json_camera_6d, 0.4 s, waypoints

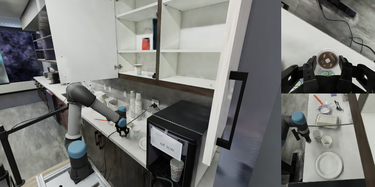R -175 420 1334, 0 96 29, -97 -7 23, 47. Camera 890, 0 -96 -29
{"arm": {"position": [-0.175, 0.420, 1.334], "rotation": [-0.244, 0.282, -0.928, -0.970, -0.071, 0.233], "gripper": 0.047}}

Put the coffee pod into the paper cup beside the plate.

{"arm": {"position": [-0.175, 0.346, 1.302], "rotation": [-0.244, 0.285, -0.927, -0.970, -0.069, 0.234], "gripper": 0.046}}
